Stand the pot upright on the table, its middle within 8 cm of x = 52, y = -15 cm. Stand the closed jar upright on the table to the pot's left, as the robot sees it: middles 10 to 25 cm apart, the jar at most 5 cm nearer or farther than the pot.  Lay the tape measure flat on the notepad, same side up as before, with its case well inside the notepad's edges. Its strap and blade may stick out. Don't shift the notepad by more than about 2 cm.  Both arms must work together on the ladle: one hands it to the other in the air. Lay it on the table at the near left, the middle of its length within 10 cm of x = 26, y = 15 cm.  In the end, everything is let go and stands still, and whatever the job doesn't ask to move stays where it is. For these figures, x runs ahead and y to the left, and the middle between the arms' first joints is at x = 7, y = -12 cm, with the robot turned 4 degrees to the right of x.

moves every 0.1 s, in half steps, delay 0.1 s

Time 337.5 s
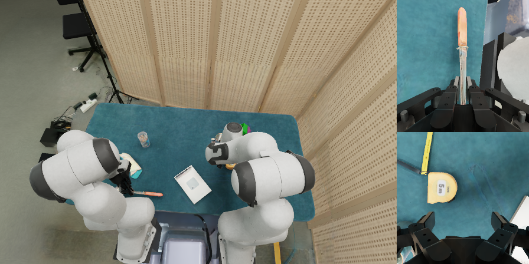C557 R540788386498600498449497414085e549643306 L415797345541584465505459409009e418642313

R552514523 L490522505
R547512521504500496500 L492522505
R543510519 L492520503
R539510517504498496500 L492520503
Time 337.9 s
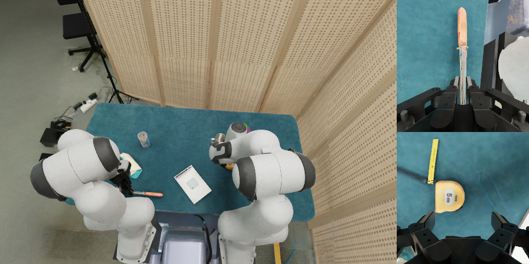C557 R545789388498600499446498416085e550643309 L415798345542584465506459409009e418642314

R537508516 L492520503
R537508516502498496500 L492520505
R537508518 L490518503
R537508518 L492516499
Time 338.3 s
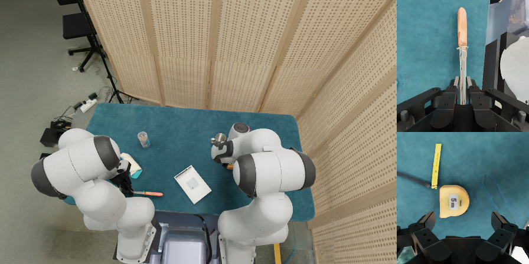C557 R548791389498600499444498417085e551644311 L415799346543584466505460408009e418643316

R531506516504496496500 L494512496
R527504512504496496500 L498508496
R521502511504494496500
R519502509504494496500
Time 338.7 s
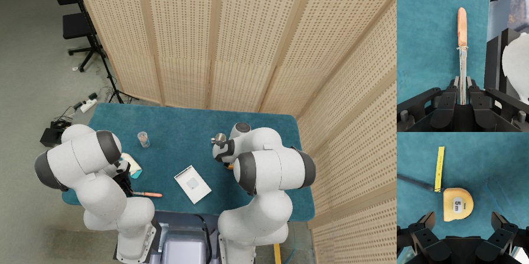C557 R550791389498600499443498418085e552644312 L414801345543583464504458409009e417644321

R519500509504494496500 L502496500
R519500509504494496500 L502496500
R516502507502494496500 L502496500
R512502505 L502496500
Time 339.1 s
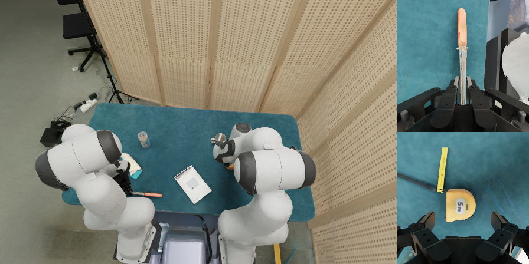C557 R551791390499600500444499417085e552644312 L414801345543583464504458409009e417644321

R506502504 L502496500
L502496500
L502496500
L502496500
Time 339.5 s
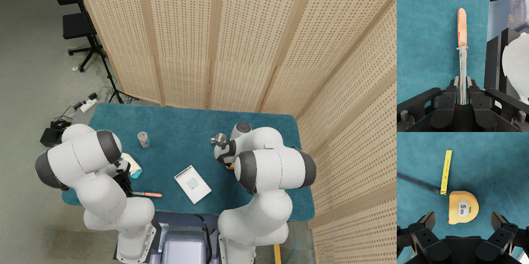C557 R553792390500600500445500416085e552644313 L414801345543583464504458409009e417644321

L502496500
L502496500
L502496500
R498518498500502500500 L504496500500498500540
R498538498 L504496500500500500540
R498552498 L504496500500500500540
